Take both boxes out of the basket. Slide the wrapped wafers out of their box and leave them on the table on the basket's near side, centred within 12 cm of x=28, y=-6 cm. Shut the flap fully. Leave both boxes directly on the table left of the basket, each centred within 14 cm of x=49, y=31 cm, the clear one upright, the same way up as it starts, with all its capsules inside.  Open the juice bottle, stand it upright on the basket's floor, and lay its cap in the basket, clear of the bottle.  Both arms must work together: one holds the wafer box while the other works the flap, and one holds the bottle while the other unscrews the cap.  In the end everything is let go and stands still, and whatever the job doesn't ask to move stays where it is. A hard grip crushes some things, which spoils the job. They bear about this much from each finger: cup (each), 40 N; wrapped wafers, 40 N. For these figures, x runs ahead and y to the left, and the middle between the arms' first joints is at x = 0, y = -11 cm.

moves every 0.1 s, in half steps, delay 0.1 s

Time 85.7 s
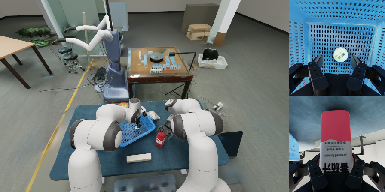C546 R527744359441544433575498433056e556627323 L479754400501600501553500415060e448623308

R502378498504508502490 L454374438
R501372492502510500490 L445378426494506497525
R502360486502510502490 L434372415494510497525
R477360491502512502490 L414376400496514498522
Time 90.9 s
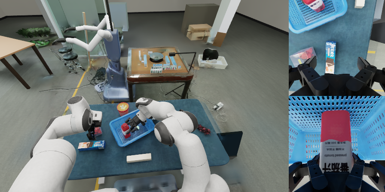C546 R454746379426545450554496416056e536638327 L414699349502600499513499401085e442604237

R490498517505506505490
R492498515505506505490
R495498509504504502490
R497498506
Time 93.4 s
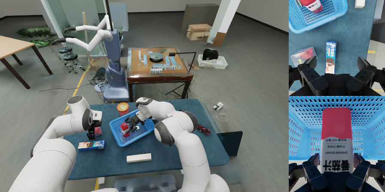C546 R452744382423544454552500414075e536638327 L414698349502600499513499401085e442604237

R505508495498500498506
R507496495
R510484497
R516456500
R522430503
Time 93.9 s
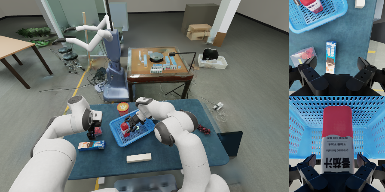C546 R452743382423544454552501414085e537638326 L414698349502600499513499401085e442604237

R533402506
R545386508
R563376512
R577372516497496494500
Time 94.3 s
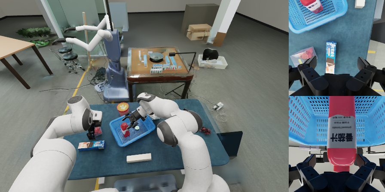C546 R453732385421543455550502414085e539633324 L414698349502600499513499401085e442604237

R581378516497496494500
R581386516497496494500
R563416510497496494500
R548444506497496492500
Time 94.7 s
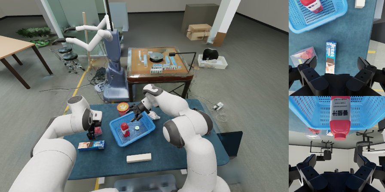C546 R464710391421542456550503413085e545625319 L414698349502600499513499401085e442604237

R529476498497496492500
R515496494497494492500
R509506491495494491500
R509508491495494491500
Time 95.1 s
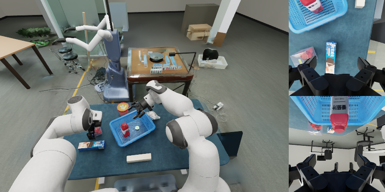C546 R467704392420542457549503413085e548623317 L414698349502600499513499401085e442604237

R509508491497494492500
R509508491497494494500
R507506495497496494500
R502504498
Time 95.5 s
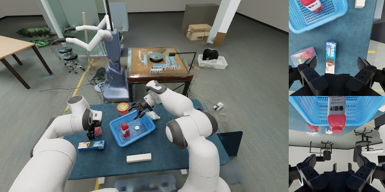C546 R468705391422543455550501414085e548623317 L414698349502600499513499401085e442604237

hold
R498502502
R498502502
R499504504
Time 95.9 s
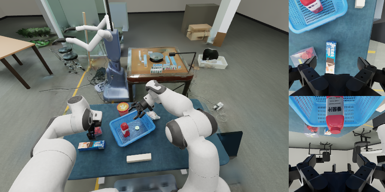C546 R469705391423544454551499414085e547623316 L414698349502600499513499401085e442604237

R499504504
R500504502
hold
hold
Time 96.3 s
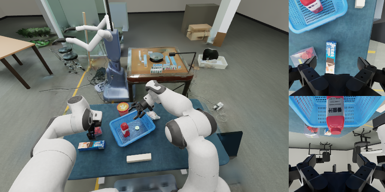C546 R469705391423545454551499414085e547623317 L414698349502600499513499401085e442604237

hold
hold
hold
hold
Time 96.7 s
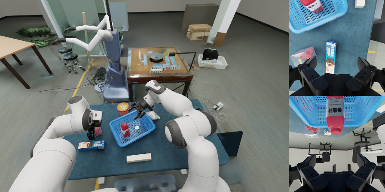C546 R469705391423545454551499414085e547623317 L414698349502600499513499401085e442604237

hold
hold
hold
hold
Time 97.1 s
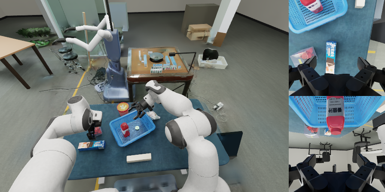C546 R469705391423545454551499414085e547623317 L414698349502600499513499401085e442604237

hold
hold
hold
hold
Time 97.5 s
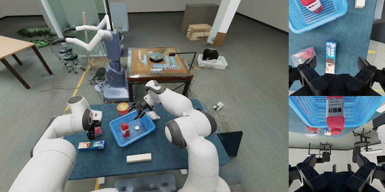C546 R469705391423545454551499414085e547623317 L414698349502600499513499401085e442604237

done
